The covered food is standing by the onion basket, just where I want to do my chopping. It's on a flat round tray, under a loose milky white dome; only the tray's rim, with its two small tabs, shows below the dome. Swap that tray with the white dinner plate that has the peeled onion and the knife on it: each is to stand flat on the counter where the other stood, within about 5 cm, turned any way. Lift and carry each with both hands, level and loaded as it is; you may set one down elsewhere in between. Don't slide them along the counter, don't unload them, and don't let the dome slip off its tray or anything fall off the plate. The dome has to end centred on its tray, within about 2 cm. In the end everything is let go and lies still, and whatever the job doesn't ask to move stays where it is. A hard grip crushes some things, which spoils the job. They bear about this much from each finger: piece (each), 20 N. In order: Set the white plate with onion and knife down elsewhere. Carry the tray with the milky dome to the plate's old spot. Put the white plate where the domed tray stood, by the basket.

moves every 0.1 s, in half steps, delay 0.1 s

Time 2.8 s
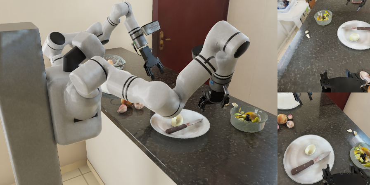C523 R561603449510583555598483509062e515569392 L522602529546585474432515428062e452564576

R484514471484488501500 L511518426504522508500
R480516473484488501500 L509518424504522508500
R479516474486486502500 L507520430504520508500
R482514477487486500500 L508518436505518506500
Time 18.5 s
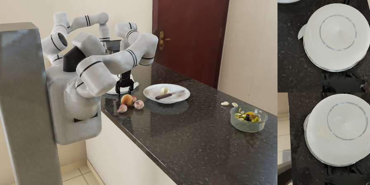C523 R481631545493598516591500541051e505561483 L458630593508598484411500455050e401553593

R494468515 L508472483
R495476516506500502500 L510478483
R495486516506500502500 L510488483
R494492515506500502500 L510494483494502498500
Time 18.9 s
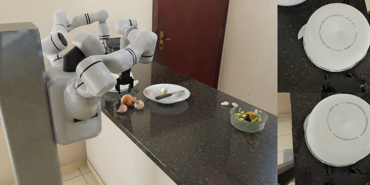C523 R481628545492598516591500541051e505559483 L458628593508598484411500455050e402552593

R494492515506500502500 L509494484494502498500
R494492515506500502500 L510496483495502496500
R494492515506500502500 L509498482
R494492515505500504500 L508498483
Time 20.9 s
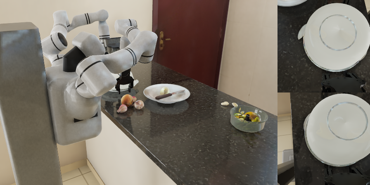C523 R481628545492598516591500541050e505559483 L458627593508598484410500455049e401552592

R494492515506500502500 L509496484
R494492515506500502500 L509496484
R495494516506500502500 L509496484
R495494516505500504500 L509496484
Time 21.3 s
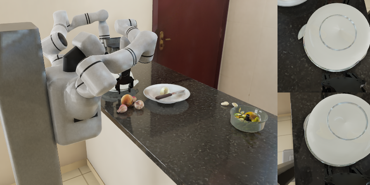C523 R481628545493598516591500541050e505558483 L458627593508598484410500455049e402551592

R500458507505500504500 L514462475
R506424499506500502500 L520428467
R518420486507498500500 L532422454495500496500
R526434475506498502500 L538436443495500496500
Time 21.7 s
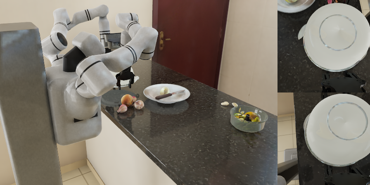C523 R483620542493598516591500542050e506555481 L459620591508598484411499454049e404549592

R529454464505498504500 L543456432494502495500
R533468460505498504500 L546468429494502495500
R534482455505498504500 L548484423494502495500
R535490454506498502500 L549492422496502495500
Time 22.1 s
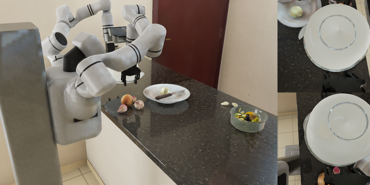C523 R491612531493598516590500544050e514552472 L466612579509598482412499452049e410545591

R536492452505498504500 L549496422495502494500
R536492452505498504500 L550494420494502495500
R536494452505498504500 L550496420494502495500
R536496452505498504500 L550496420494502495500
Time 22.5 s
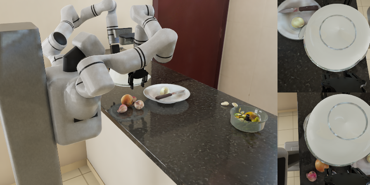C523 R500612519492598516589500545050e522554461 L474612566510598482413499450049e417545590

R536494452505498504500 L550496420494502495500
R536494452505498504500 L550494420495502494500
R536494452505498504500 L550494420495502494500
R534496451505498504500 L550494420494502495500e560512483
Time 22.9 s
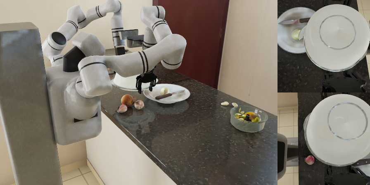C523 R507612508492598516588500547050e526556450 L481612555510598481414499449049e425546589

R534496451506498502500 L550494420494502495500e563514480
R534496451506498502500e510492427 L548494419494502495500
R534494451e505488426 L548494419494502495500
R538494453505500504500 L550494420494500495500
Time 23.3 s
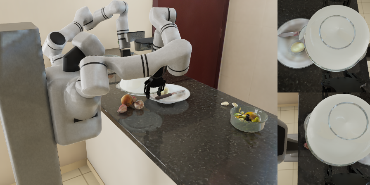C523 R515612495491598516587500549050e529557437 L488612542511597480414499448049e436547585

R538494453505498504500 L550494420494500495500
R534494451 L550494417495500494500
R534496451503498502500 L548494419495500494500
R534496451e488486439 L548494419494500495500
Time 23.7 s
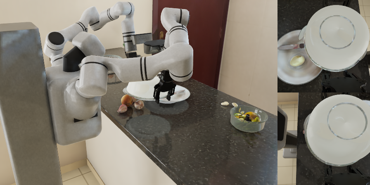C523 R525612482491598515586500550050e528556423 L497612528513597480416500446049e447546577

R534496451505498504500e486484439 L550494417494500495500
R536494452506500502500 L550494417494500495500
R535494454506500502500 L548492419494500495500
R535496454505498504500 L548492419494500495500
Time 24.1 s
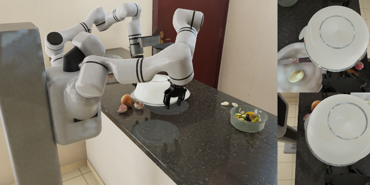C523 R532612471491598515586500552050e526555414 L504612517514597479416500446049e455546569

R536496452 L550494417494498495500
R534504451503498502500e482488461 L548502416494498495500
R533510452e482488464 L547508418494498495500
R532514457506498502500 L544516421494498495500
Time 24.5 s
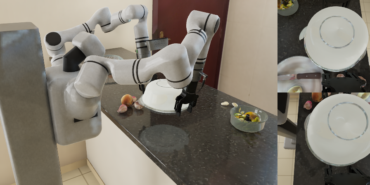C523 R541613459490598515585501553050e523554407 L512613504515596478417500444049e462546558

R532522457506498502500 L545520424494498495500
R531526458506498502500 L545522424494500495500
R529530462 L542528427494500495500e524530441
R524534468 L538532433494498495500e520532447
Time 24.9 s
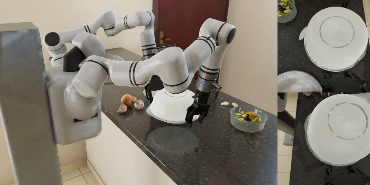C523 R549618448490598515584500555050e521555402 L519618493516596478418501443049e467548547

R509524484 L523522452494498498500
R499528502 L514524468
R496534512505498504500 L513530480
R493534512505496504500 L510530480494500498500
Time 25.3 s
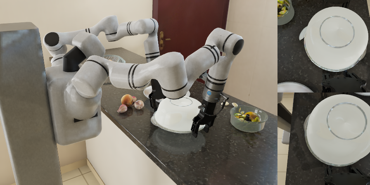C523 R552625443490598515584500554050e520558400 L522625487516596478418501442049e470553541

R493526512506496502500 L510524480494500498500
R493516512 L509512482495500496500
R492512514 L509508482495500496500
R492512514 L509508484494502495500
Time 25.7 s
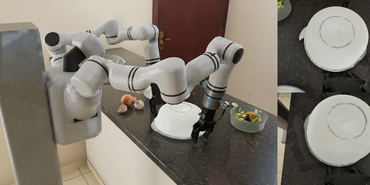C523 R553630442490598516584500554050e520561399 L522630487516596478418500442049e470556542

R494508511 L504504488494500495500
R498502506 L500496493494500498500
R502498501 L500494500
R504498495 L498494503
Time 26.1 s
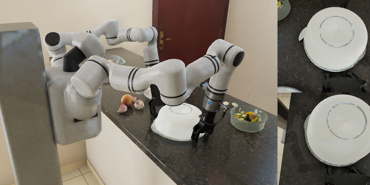C523 R553631442489598517583500555050e520562399 L522631487517596476418500443049e470557543

R502500497 L498496503
hold
hold
hold
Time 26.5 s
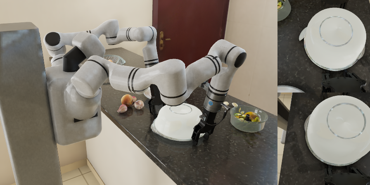C523 R553631442489598518583500556050e520562399 L522631487517595475418500443049e470557545

hold
R504498495500502500513 L499498502500500500514
R506496492500502500513 L496496505500500500514
R504476495498500499508 L496476505500500500509
R501456498 L499458504
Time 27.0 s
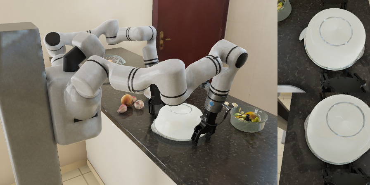C523 R553630441488598518583500555061e520561399 L521630487517595475418500443061e469556545

R503424502 L503424502
R503402502 L502404504
R503404520503500500500 L503404520
R500416533503502500500 L500418537501500496500
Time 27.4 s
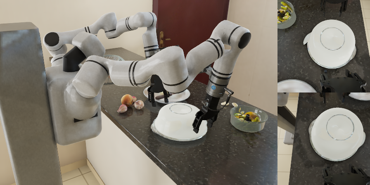C523 R553615441488598517584500555062e521554403 L521615488517595474418499443062e468549544

R498446549506502499500 L500446557
R498468559507502498500 L497470568501500496500
R495486564506502499500e504486521 L497490578
R495494566506500499500e504488521 L497496578500500497500
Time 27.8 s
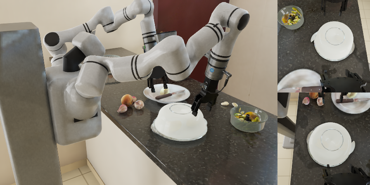C523 R553606451489597521585499552062e522549409 L521605499519595475418502443062e465544551

R498494563506502499500 L495498576498500496500
R496496565507502500500 L495498576
R495498566507500500500 L494498578500500497500
R494498565506500499500 L495498576501500496500
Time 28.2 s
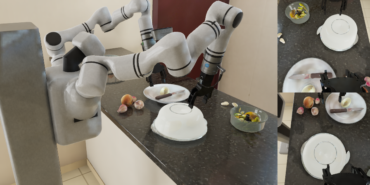C523 R552605463489596525586497550062e524548413 L520605514521594474417503444062e460545561

R495498564506502499500 L495500576
R495498564506502499500 L495500576500500497500e476518539
R495500564506502499500 L494500575e475518536
R495500564506502499500 L494502578500498497500
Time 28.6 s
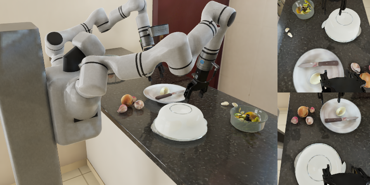C523 R551605476490595529588495548062e526549419 L519604528524593473416505445062e455547570

R495498564506502499500 L496500579
R495498564506500499500 L494500578500498497500
R495500564506502499500 L494502575
R495502564506502499500 L494502575500500497500
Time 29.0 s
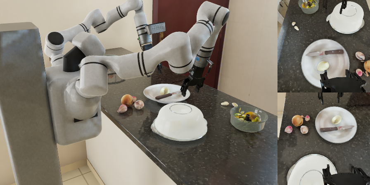C523 R550605488490594533589493546062e527550425 L518605543526593473416507446062e450549576

R496514559506502499500 L496512569
R497522550 L496522562500498497500
R498520533503500500500 L495522544
R497516528 L496520535
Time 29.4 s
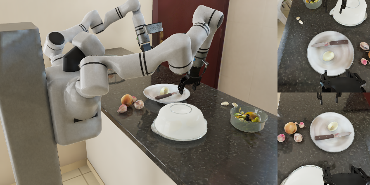C523 R550608500491593537589491544062e528552430 L517608557528592473416509446062e446551579

R498518523503502500500 L498518529
R497518520 L498518526
R499516514 L498516519498500499500
R499512512 L498514516
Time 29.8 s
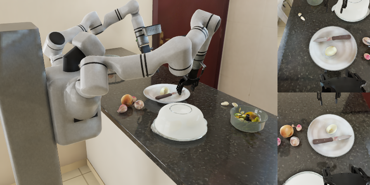C523 R549611504491592538590491543062e529554432 L517611562528592472416510446062e445553581

R499510512502500501500 L499512514
R500508513 L500508513
R502508511 L499510512
R500510510 L498512513
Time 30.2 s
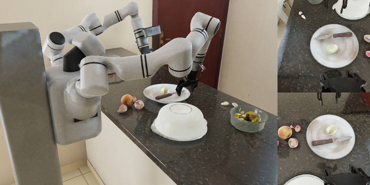C523 R549612506491592539590491543062e529555433 L517612564529592472416510446062e444554581

R498506509 L498510509
R499502504 L499506504
hold
hold
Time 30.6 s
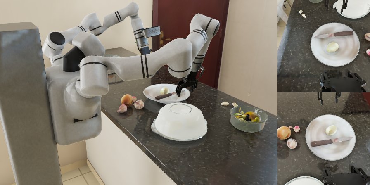C523 R549613507491592539590491543062e529556433 L517613565529592472416509446062e444554582

hold
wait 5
R495528506 L503528492
R490558513 L505558484
R490550507 L500550487
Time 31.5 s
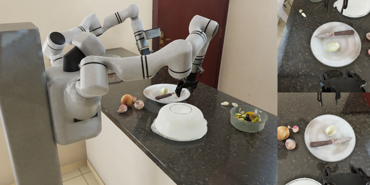C523 R548618509491592539590490543062e529558433 L517618564529592472417510446062e444557582

R493542502 L499542492
R498544503 L502542494
R496536499 L498534493
R491520508 L504518488
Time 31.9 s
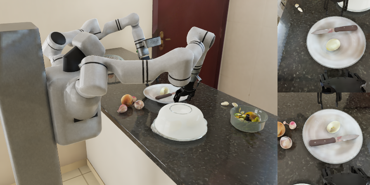C523 R547626509491592539590491543062e529563433 L517626563529592472416510446062e443561583

R488514519 L512512481
R487510520 L512508477
R488502519 L510502477
R493498512 L506500485
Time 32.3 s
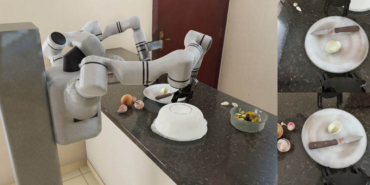C523 R546628512491592538590491543062e529564434 L519628560528592472417509446062e444563583

R494496511 L506498489
R494496511503500500494 L507496488500500497493
R492496511504500501494 L508494483498500499493
R492492511504500501495 L508490483497502498495
